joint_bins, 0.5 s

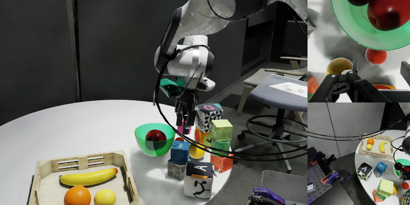R joints -13 48 -34 -101 46 136 73, 485 -442 86, 10 5 -99, 57 -82 1, 70. Camera 234 547 570, 32 -88 -35, -94 -34 0

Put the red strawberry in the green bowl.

125 127 131 127 128 130 127 203
